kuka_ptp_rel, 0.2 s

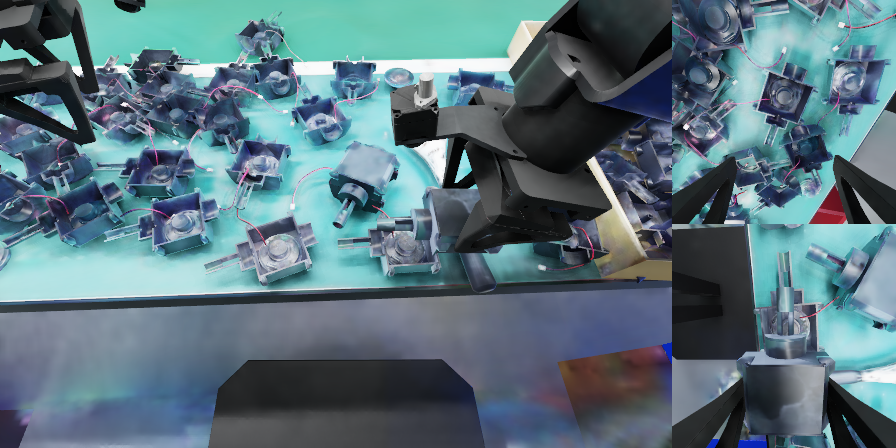R joints -95 42 93 -135 -95 -3 74, 363 -88 86, -3 23 -97, 100 -1 -3, 59. L joints 120 -60 -119 111 100 -23 -82, 463 270 124, -1 -1 -100, -94 -33 1, 75. Torso joints 180. Base. Camera 219 27 316, 51 -1 -86, 0 -100 0

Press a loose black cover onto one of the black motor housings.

R: PTP_REL {A1 -2.44, A2 -1.60, A3 2.67, A4 0.45, A5 0.00, A6 0.48, A7 -1.30}
R: GRIP(48.2)
L: PTP_REL {A1 0.00, A2 0.00, A3 0.00, A4 -0.31, A5 0.00, A6 -0.59, A7 -0.03}
L: GRIP(75.8)
